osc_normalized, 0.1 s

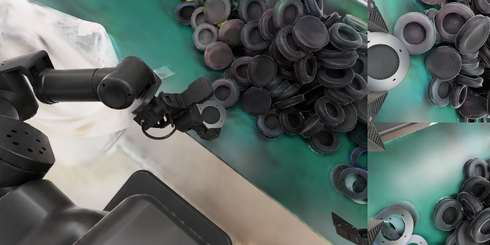R 409 -332 86, 22 38 -90, 87 -50 0, 108. L 391 109 71, 53 -29 -80, -48 -88 0, 95. Camera 149 25 793, 23 18 -96, 62 -78 0

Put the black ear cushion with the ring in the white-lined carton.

[0.000, 0.000, 0.000, 0.000, 0.000, 0.000, -1.00, -0.011, 0.178, 0.009, -0.006, -0.003, 0.073, -0.01]
